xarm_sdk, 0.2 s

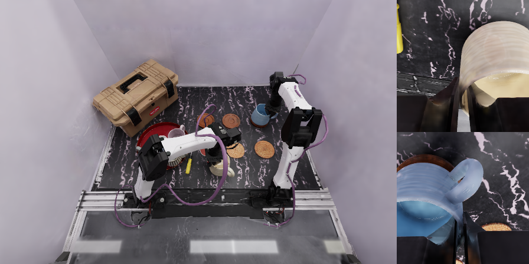R 431 -365 88, 14 -28 -95, -66 -74 12, 6. L 154 -20 86, 11 11 -99, 11 -99 -10, 7. Camera -126 23 852, 51 2 -86, 0 -100 -3
right.set_servo_cartesian([431.3, -365.0, 88.5, 172.8, -16.6, -39.7])
right.set_gripper_position(57)
left.set_servo_cartesian([153.7, -20.1, 85.7, -174.3, -6.8, 5.8])
left.set_gripper_position(66)

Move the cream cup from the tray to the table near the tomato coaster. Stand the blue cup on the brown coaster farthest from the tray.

right.set_servo_cartesian([430.8, -364.9, 93.5, 173.2, -17.1, -39.9])
right.set_gripper_position(0)
left.set_servo_cartesian([153.3, -18.3, 75.1, -173.0, -7.1, 5.5])
left.set_gripper_position(0)
